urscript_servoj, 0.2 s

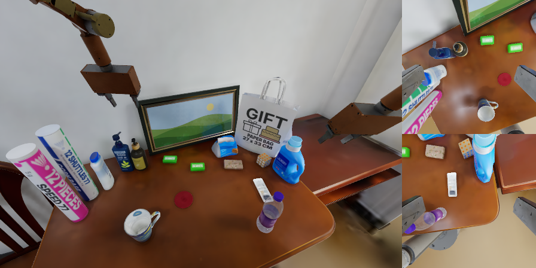R joints 60 33 -62 -109 118 47 39, 496 -446 362, 31 16 -94, 13 -98 -13, 84. L joints -71 85 -105 100 6 43 -24, 647 293 423, 28 -1 -96, -9 -100 -1, 84. Base. Camera 71 2 716, 79 0 -61, 0 -100 0
servoj([1.0385, 0.5742, -1.0901, -1.9061, 2.0601, 0.8122, 0.6804]) # right
rq_move(1) # right
servoj([-1.2336, 1.4838, -1.8366, 1.7399, 0.1080, 0.7454, -0.4206]) # left
rq_move(1) # left
set_base([0.000, 0.000, 0.0000])

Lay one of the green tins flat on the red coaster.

set_base([0.009, -0.004, 0.0050])
